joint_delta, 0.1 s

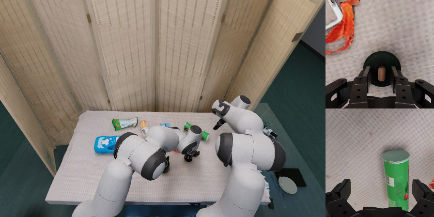R joints -8 21 -9 -111 24 136 54, 627 -402 184, 18 19 -97, -73 68 0, 85. L joints -34 37 -10 -108 10 144 -80, 456 -188 40, 0 0 -100, -27 -96 0, 28. Camera -96 21 1134, 68 -2 -73, -1 -100 2

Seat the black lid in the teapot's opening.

L500499500500500499500472
